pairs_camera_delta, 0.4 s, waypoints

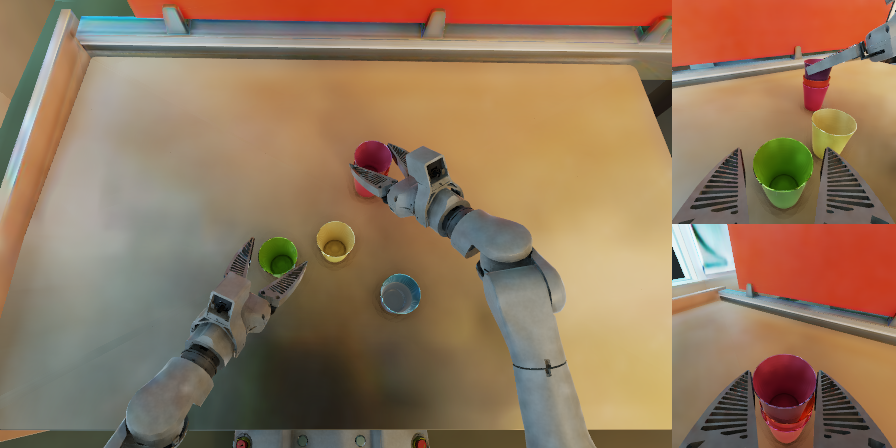R 76 -132 764, -48 -52 71, 85 -48 22, 83. L -116 62 734, 33 -56 76, 91 39 -12, 105. Base. Camera 803, 3 -35 -93

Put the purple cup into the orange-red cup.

R: position x=+0 y=+1 z=+4 rotation rx=+0.1 ry=+0.1 rz=-0.1 grip=-13 | L: position x=+0 y=+1 z=+4 rotation rx=-0.4 ry=+0.0 rz=-0.4 grip=+1 | base forward=+0 left=+0 turn_left=+0.0
